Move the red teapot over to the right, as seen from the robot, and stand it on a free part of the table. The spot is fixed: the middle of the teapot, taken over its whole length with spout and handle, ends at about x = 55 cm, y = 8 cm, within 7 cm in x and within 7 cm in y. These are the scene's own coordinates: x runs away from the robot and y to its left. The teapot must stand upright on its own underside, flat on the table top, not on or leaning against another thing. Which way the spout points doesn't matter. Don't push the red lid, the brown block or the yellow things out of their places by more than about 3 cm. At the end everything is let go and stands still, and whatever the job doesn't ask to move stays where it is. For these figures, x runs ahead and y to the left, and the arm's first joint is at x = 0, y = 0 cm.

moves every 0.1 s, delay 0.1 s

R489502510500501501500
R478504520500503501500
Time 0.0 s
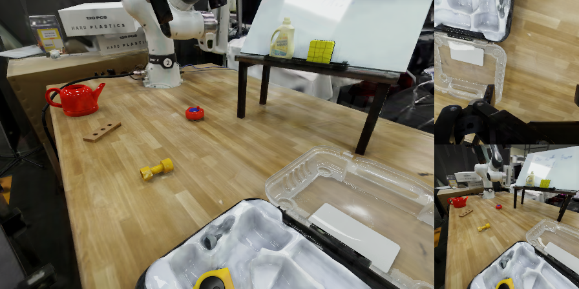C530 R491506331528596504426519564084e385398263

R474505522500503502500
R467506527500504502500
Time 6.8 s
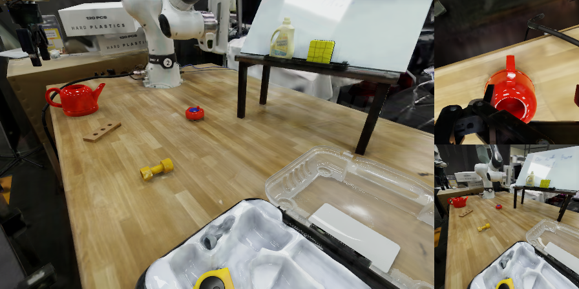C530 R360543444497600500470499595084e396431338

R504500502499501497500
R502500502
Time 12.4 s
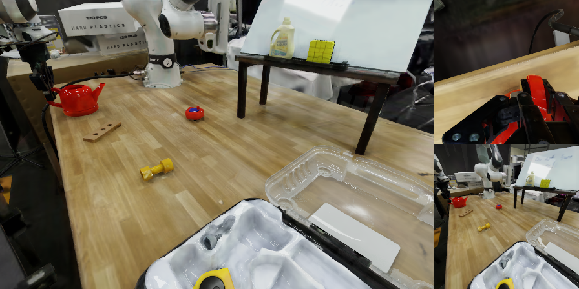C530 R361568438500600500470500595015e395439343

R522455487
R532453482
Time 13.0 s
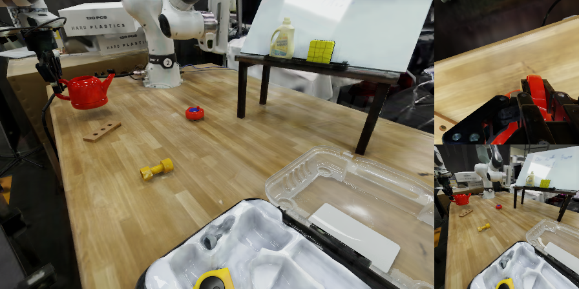C530 R376558431503600498472502596015e400428336

R522477480502497504490
R526478480502497504490
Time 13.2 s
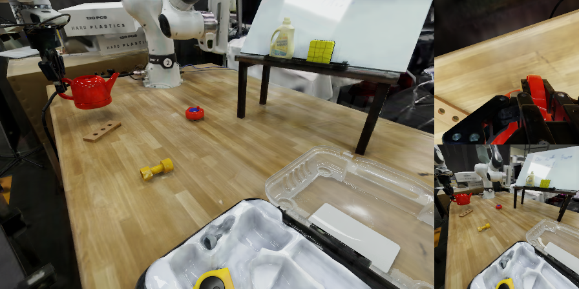C530 R381557427503600497472503596015e402425333

R520479486503498504490
R522479487503498504490
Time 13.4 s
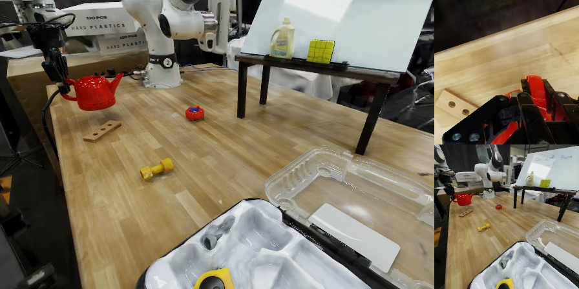C530 R386556423503600497472504596015e403422330

R523479486503498504490
R527480484503497503490
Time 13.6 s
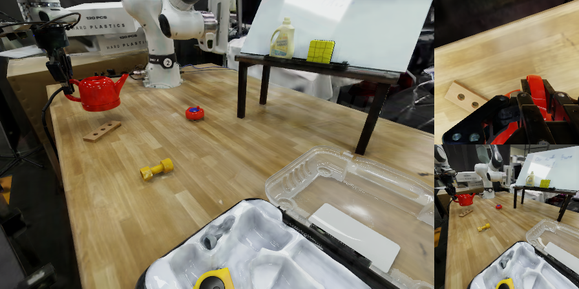C530 R391556420503600496472504596015e405420328

R520480489504497503490
R522481489504497503490
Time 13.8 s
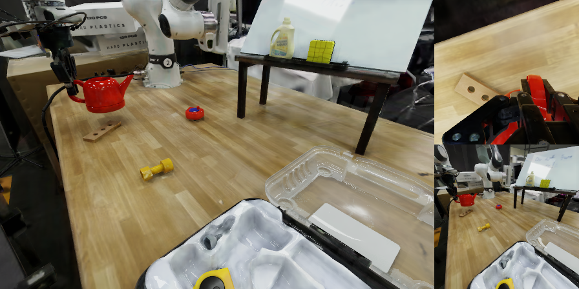C530 R396555416503600496472505596015e406418325

R524481488504498503490
R529481486504498503490
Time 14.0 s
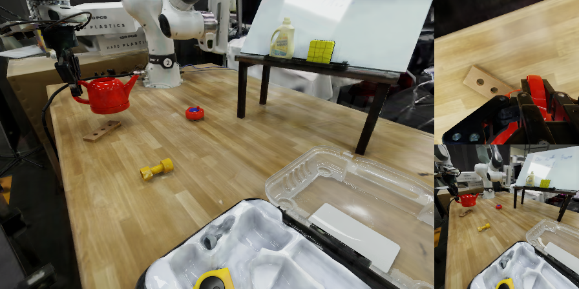C530 R400555413502600496472504596015e408416323

R523482491504498503490
R525482491504497503490
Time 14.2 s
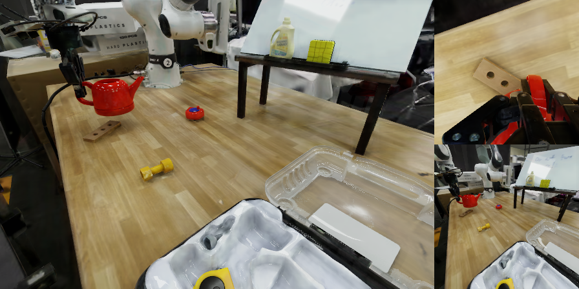C530 R404555410502600496472505596015e408415321

R527483491504497502490
R531483489505497502490
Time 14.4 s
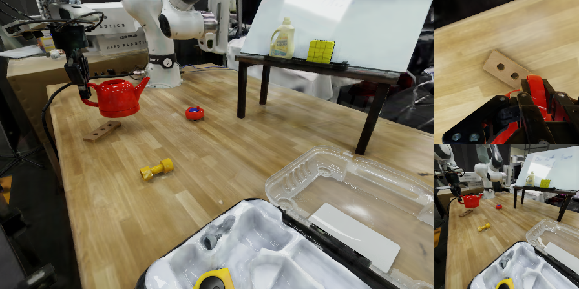C530 R410554406501600496472505596015e410413318

R525484493505497502490
R527484492505498502490
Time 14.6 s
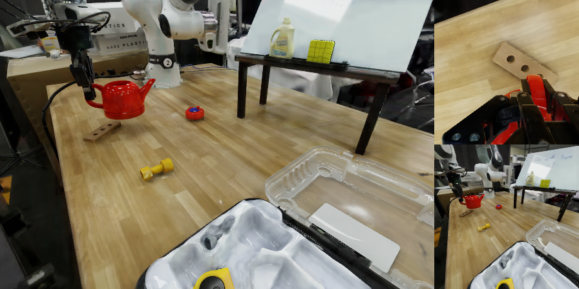C530 R415554403501600496472504596015e411412316

R529484491504498501490
R534484489504497501490
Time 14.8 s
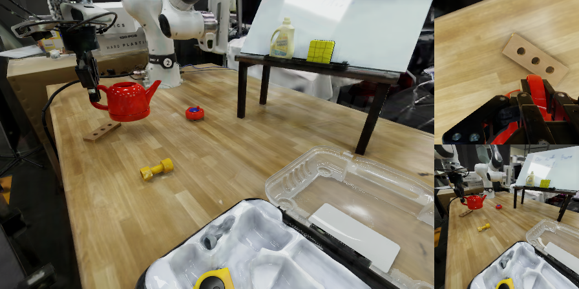C530 R420554399501600496472504596015e412411314

R527484495505497501490
R529484494505497501490
